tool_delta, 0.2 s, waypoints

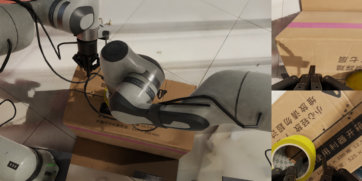R -56 820 318, 1 100 -1, 61 -1 -80, 45. L -199 846 457, -10 90 -43, 98 0 -21, 0. Camera 1151, 0 91 41, 100 0 0

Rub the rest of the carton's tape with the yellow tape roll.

R500499509500500500501 L503500506500500500501
